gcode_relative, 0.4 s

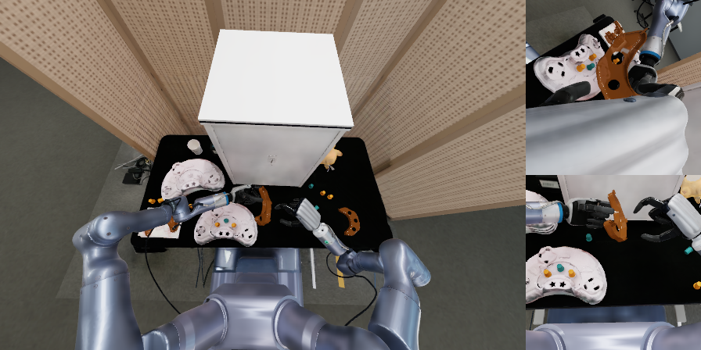R 305 -100 294, 0 90 -44, 61 36 71, 58, tips 4 94 122, -6 141 141, -14 88 86, -30 82 72, -47 87 67. L 378 -39 258, -31 -88 37, 56 -48 -67, 39, tips -14 104 118, -5 135 140, 8 84 88, 24 83 75, 41 91 65. Camera 222 -24 901, 37 -1 -93, 0 -100 2

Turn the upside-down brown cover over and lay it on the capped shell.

T1 G91 G1 X0.8 Y-7.8 Z3.3 A0.0 B0.0 C0.0 S65.1
T2 G91 G1 X0.3 Y0.2 Z0.3 A0.0 B0.0 C0.0 S0.0
